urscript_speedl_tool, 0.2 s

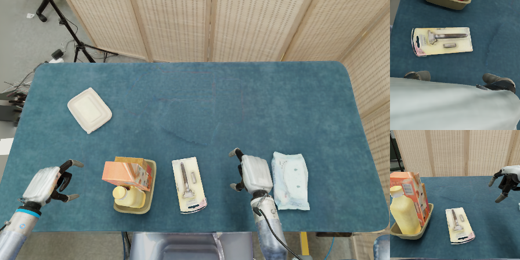R 107 701 143, -61 78 12, -5 -19 98, 81, tips -21 85 124, -40 156 130, -35 78 85, -49 75 73, -66 69 67. L -373 717 115, 51 85 13, 10 -20 97, 82, tips 0 83 126, 19 154 138, 23 79 99, 39 77 85, 54 69 73. Camera 849, -1 93 37, 100 1 0

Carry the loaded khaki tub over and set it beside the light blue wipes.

speedl(in_tool([0.062, 0.002, 0.080, 0.04, 0.14, 0.09]), a=5) # right
rq_move(62) # right
set_thumb([0.000, 0.000, 0.000]) # right
set_index([0.000, 0.000, 0.000]) # right
set_middle([0.000, 0.000, 0.000]) # right
set_ring([0.000, 0.000, 0.000]) # right
set_little([0.000, 0.000, 0.000]) # right
speedl(in_tool([0.006, -0.001, 0.029, 0.09, -0.12, -0.02]), a=5) # left
rq_move(52) # left
set_thumb([0.000, 0.000, 0.000]) # left
set_index([0.000, 0.000, 0.000]) # left
set_middle([0.000, 0.000, 0.000]) # left
set_ring([0.000, 0.000, 0.000]) # left
set_little([0.000, 0.000, 0.000]) # left
